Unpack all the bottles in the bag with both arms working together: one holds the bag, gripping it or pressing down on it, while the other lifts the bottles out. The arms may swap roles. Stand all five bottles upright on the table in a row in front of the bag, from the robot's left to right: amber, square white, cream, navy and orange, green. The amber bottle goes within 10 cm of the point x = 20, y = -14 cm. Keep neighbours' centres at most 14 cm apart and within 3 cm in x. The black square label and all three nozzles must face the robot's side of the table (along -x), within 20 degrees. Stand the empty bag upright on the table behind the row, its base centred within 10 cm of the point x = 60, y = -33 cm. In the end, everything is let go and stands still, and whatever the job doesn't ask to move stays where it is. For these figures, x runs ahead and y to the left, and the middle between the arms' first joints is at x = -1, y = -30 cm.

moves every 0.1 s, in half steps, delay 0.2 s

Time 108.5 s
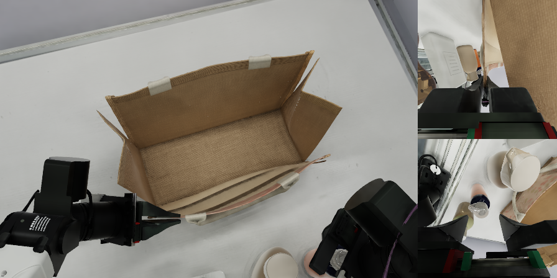C570 R553663258471595494422480558083 L483669274572568517500475597004

R503422505520496517500 L436536597498478518497
R500424500520496519500 L434536599498478518497
R499440498515496516500 L438536592499480518497
R499456498510498511500 L433538603501480521497
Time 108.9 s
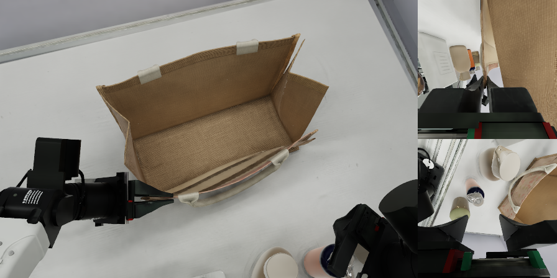C570 R554654260463593504423467555083 L479668283572567518495480598004

R497476497503498505500 L431540604501480521497
R497484497 L435540595501482521497
R494486500 L429542602501480521497
R496486501 L427546601499478520497
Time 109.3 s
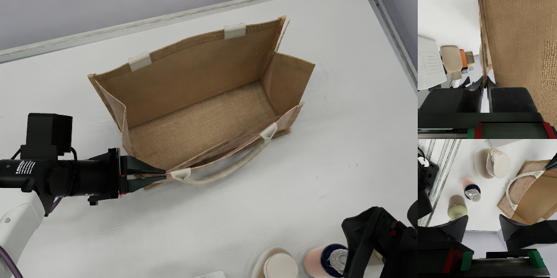C570 R554650259459591509425461553083 L475668295572567520489483598004

R496486501 L432546592499480520497
R496488501 L426550599501480521497
R496494499 L423552602499478522496
L427554593498480524496
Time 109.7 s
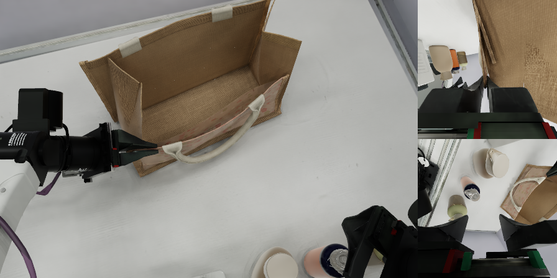C570 R554648260458590509425460553083 L472666304572566522485485598004

L422560598498478524496
L421564594494478523496
L421566594494478525496
L422572588496478526496
